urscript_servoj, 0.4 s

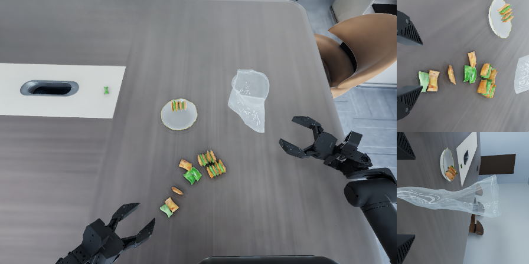R joints 9 -45 1 -89 -41 -9 52, 489 -268 95, 60 79 -16, 80 -60 0, 108. L joints 88 33 41 -157 25 20 -23, 198 225 76, 56 -46 -69, -66 -75 -2, 65. Camera 161 54 756, 43 -1 -90, -2 -100 0
servoj([0.1653, -0.7920, 0.0093, -1.5568, -0.7074, -0.1644, 0.9018]) # right
rq_move(0) # right
servoj([1.5438, 0.5738, 0.7214, -2.7442, 0.4399, 0.3436, -0.3928]) # left
rq_move(101) # left

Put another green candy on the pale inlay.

servoj([1.6555, 0.5341, 0.6898, -2.7619, 0.3528, 0.2507, -0.4192]) # left
rq_move(99) # left
